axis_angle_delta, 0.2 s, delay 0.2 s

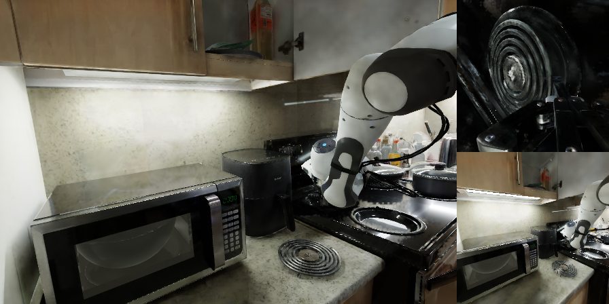R 652 -348 90, 32 -55 -77, -42 65 -63, 0. Camera 163 485 455, 80 -58 -15, -59 -81 -5

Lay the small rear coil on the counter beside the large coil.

position: 0.9 -3.2 5.6; rotation: -0.84 -0.55 0.00 12.3
